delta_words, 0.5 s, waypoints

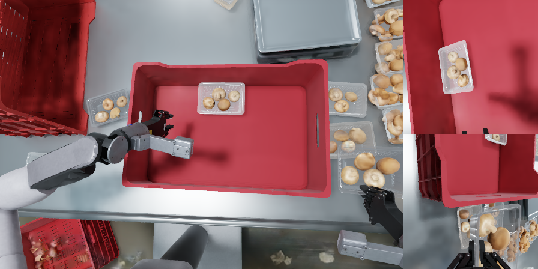R 312 679 -28, -17 78 60, 6 -60 80, 7. L -189 737 170, 29 87 40, -17 46 -87, 25. Camera 937, -12 98 17, 99 12 0

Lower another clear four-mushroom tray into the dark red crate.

R left 119 up 16 away 84 ccw 2 close 3 L left 135 up 36 near 49 tipnear 2 cw 3 open 1
